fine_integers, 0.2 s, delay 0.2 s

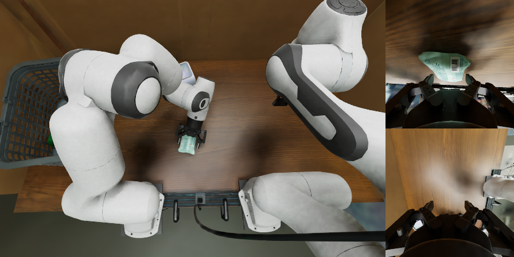R 335 -260 332, 2 0 -100, -100 2 -2, 85. L 236 52 22, -67 28 -69, -30 -95 -9, 85. Camera 7 38 907, 33 -1 -94, -4 -100 0
33523,-26029,33224,-21930,22268,-290,8498,23567,5194,2211,-26940,3565,11197,8495

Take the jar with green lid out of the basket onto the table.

33519,-26029,33220,-21931,22268,-289,8500,23411,5270,2467,-26813,3576,11335,8500
